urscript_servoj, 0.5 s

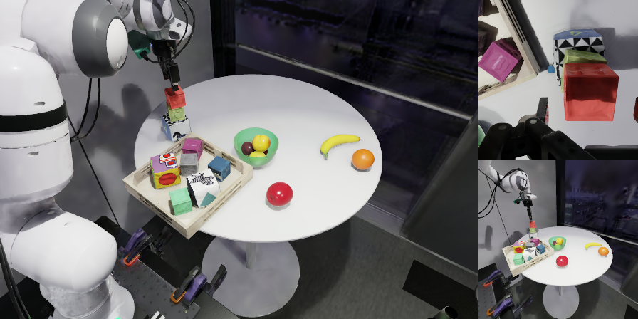R joints 14 20 16 -97 -7 116 59, 581 299 219, 1 -1 -100, 45 89 0, 79. Camera -33 -419 773, 58 41 -70, 58 -81 0
servoj([0.2435, 0.3424, 0.2746, -1.6927, -0.1202, 2.0326, 1.0345])
rq_move(24)

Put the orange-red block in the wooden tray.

servoj([0.2363, 0.3522, 0.2821, -1.6811, -0.1186, 2.0255, 1.0331])
rq_move(23)
